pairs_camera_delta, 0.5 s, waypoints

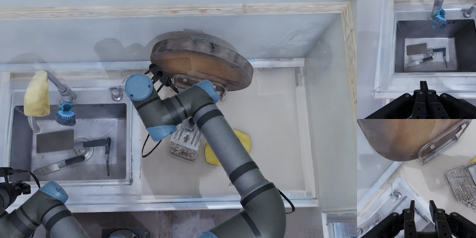R -108 -75 1406, 2 4 100, 71 70 -4, 33. L -528 215 1356, -1 -11 99, 100 -2 0, 0. Camera 1594, 0 -24 -97

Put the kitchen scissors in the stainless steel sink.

R: position x=+161 y=+28 z=-106 rotation rx=-1.0 ry=+9.6 rz=-11.3 grip=+1 | L: rotation rx=-0.1 ry=+0.0 rz=-0.1
